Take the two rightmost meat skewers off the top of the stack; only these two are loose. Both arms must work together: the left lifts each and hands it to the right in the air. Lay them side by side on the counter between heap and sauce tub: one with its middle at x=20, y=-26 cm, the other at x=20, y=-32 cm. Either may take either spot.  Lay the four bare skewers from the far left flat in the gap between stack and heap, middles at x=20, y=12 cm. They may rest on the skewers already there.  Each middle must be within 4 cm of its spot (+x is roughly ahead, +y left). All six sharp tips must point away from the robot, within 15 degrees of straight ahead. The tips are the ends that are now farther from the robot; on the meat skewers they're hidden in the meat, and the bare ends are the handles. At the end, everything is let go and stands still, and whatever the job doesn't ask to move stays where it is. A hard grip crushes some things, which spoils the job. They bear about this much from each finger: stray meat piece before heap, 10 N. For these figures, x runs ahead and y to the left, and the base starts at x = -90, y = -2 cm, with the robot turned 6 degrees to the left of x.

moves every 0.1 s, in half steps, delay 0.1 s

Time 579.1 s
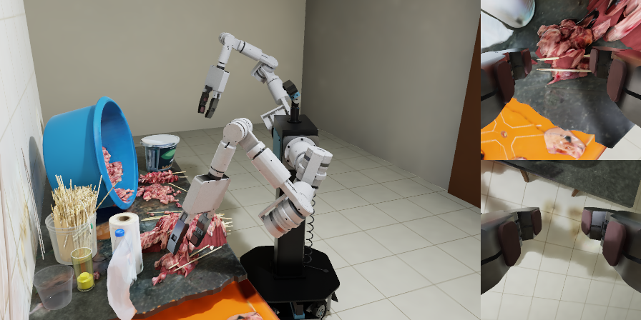C520 R447650860466594493446487583068e545583908 L451696569460592500559526576101e547655561 E500530

hold
hold
hold
hold
R500500500500500500505
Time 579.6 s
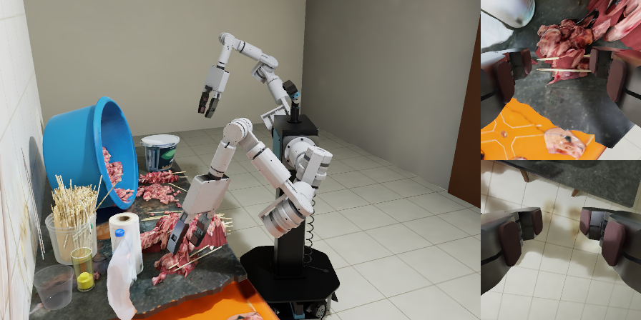C520 R447650860466594493446487583073e545583908 L451696569460592500559526576101e547655561 E500530

hold
hold
hold
R500500500500500500505
hold
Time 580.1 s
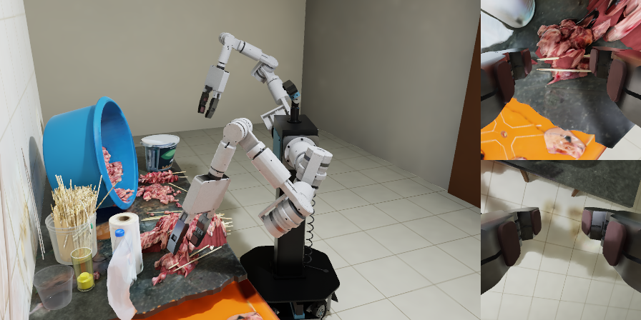C520 R447650860466594493446487583072e545583908 L451696569460592500559526576101e547655561 E500530

hold
hold
hold
hold
hold
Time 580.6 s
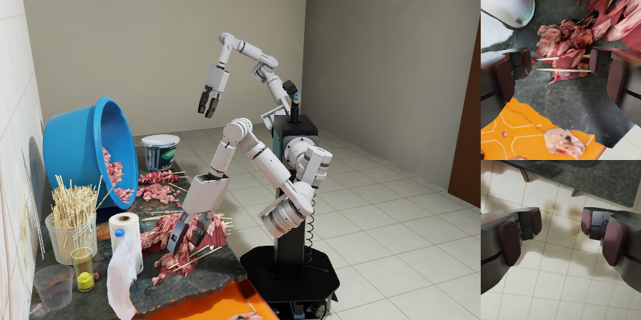C520 R447650860466594493446487583067e545583908 L451696569460592500559526576101e547655561 E500530

hold
hold
hold
hold
R500500500500500500505
